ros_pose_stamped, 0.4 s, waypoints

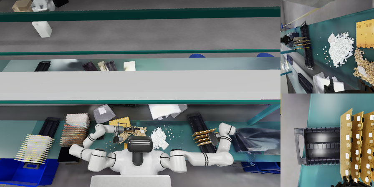R 203 -662 141, 5 -23 -97, 98 21 0, 6. L 266 34 191, 19 -77 -60, 3 62 -78, 63. Camera -126 -41 1346, 55 3 -83, 2 -100 -3
right_pose: {position: {x: 0.2026, y: -0.6621, z: 0.1414}, orientation: {x: 0.625, y: 0.771, z: -0.075, w: 0.095}}
right_gripper: {position: 0.0065}
left_pose: {position: {x: 0.2662, y: 0.0341, z: 0.1911}, orientation: {x: -0.029, y: 0.895, z: -0.435, w: 0.093}}
left_gripper: {position: 0.0630}

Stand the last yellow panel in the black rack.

right_pose: {position: {x: 0.2017, y: -0.6627, z: 0.1373}, orientation: {x: 0.625, y: 0.771, z: -0.077, w: 0.094}}
right_gripper: {position: 0.0000}
left_pose: {position: {x: 0.2662, y: 0.0340, z: 0.1912}, orientation: {x: -0.028, y: 0.895, z: -0.435, w: 0.093}}
left_gripper: {position: 0.0642}
